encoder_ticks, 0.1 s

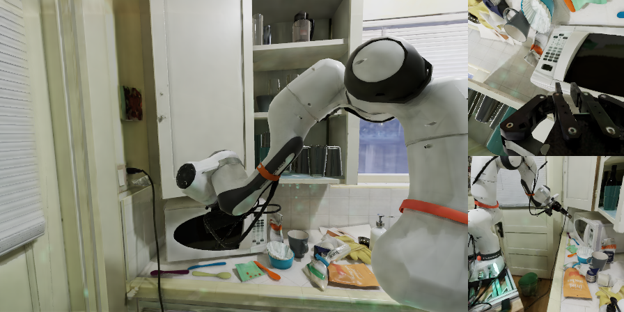R joints -41 15 64 -123 -81 107 98, 610 20 285, 45 -73 -52, 63 67 -40, 20. Camera -74 448 563, 85 -52 -9, -53 -85 -2
1587,2215,2778,649,1129,3269,3159,20

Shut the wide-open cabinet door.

1703,2289,2766,762,1120,3129,2981,18
